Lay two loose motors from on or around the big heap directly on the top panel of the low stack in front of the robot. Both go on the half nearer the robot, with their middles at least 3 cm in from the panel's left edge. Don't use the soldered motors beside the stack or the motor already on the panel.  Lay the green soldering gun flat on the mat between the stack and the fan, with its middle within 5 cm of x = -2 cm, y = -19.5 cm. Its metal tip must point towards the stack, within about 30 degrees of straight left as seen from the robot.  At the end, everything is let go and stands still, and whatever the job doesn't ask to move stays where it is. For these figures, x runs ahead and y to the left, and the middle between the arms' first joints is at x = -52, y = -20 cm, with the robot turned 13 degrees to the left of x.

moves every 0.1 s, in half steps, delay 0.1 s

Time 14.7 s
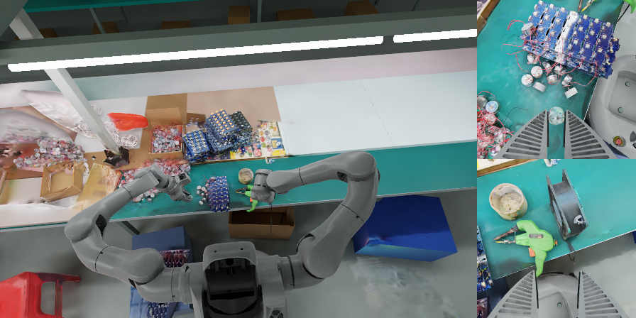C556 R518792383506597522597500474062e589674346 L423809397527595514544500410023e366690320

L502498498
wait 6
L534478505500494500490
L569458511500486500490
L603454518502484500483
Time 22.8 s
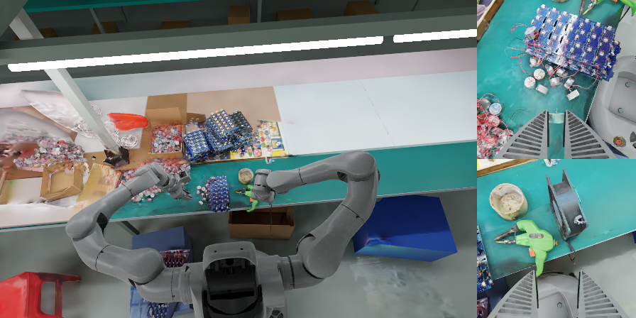C556 R518792383506597522597500474062e589674346 L426807399527595514545500411023e367690322

L597462511500484500490
L610474508500482500490
L614488504498482502490
L614510498496482502490
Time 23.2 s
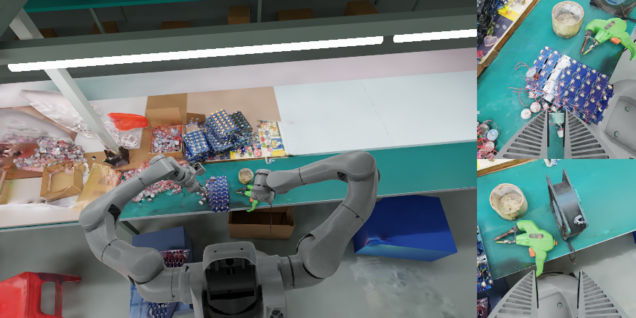C556 R518792383506597522597500474062e589674346 L448797404525595520559502419023e375694332

L618524499496482500490
L591536511500488500490
L572554507498494500490e553518538
L542556499e530502522
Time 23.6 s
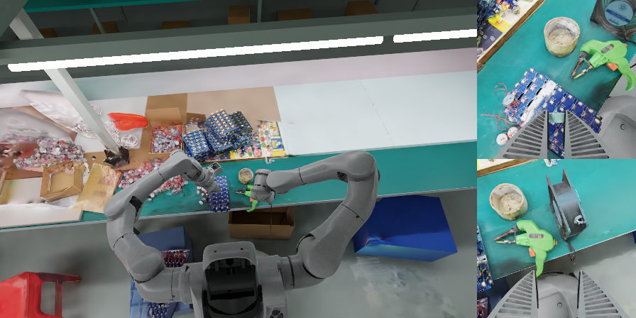C556 R518792383506597522597500474062e589674346 L465806403522596519565500424023e385700341

L517534511
L505518510
L504512504
L504506502502498500522e502480506
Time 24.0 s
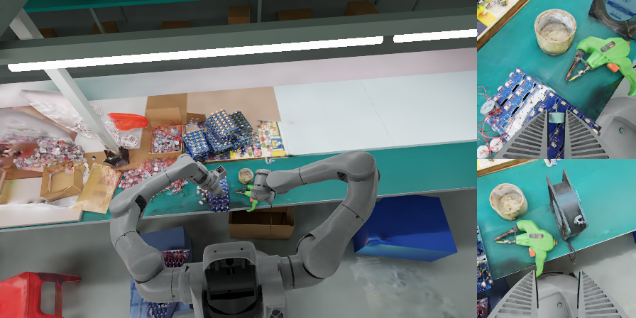C556 R518792383506597522597500474062e589674346 L467810404522595520566500425023e388700343

L502504502502498500522e502478506
L503490514502498498519
L501496508
L502500504
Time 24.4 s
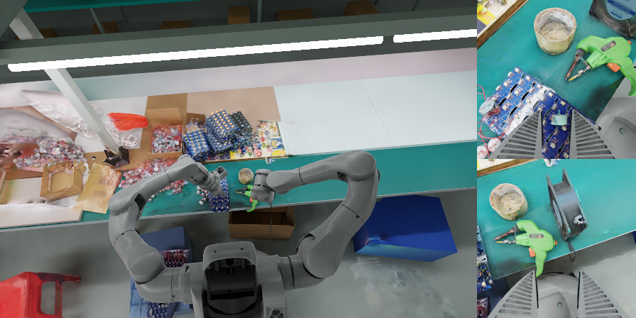C556 R518792383506597522597500474062e589674346 L467810404523595520566500425042e389698344

hold
hold
hold
hold
